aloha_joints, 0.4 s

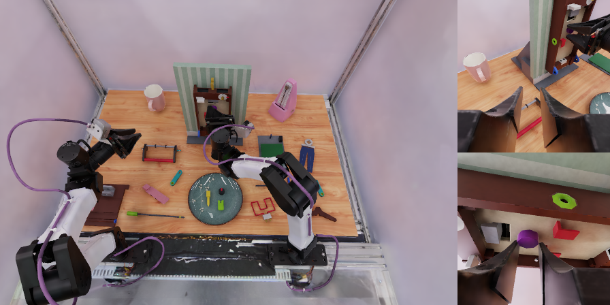R joints 44 113 63 50 44 82, 460 5 221, 100 0 1, 1 -14 -99, 26. L joints 15 59 28 36 51 -3, 331 252 256, 80 -60 4, -60 -80 0, 24. Camera -120 -49 917, 50 -1 -86, 1 -100 2
[0.256, 1.036, 0.491, 0.627, 0.898, -0.054, 0.28, 0.764, 1.964, 1.106, 0.871, 0.765, 1.432, 0.30]

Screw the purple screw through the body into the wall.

[0.256, 1.036, 0.491, 0.627, 0.898, -0.054, 0.28, 0.764, 1.964, 1.106, 0.871, 0.765, 1.428, 0.65]
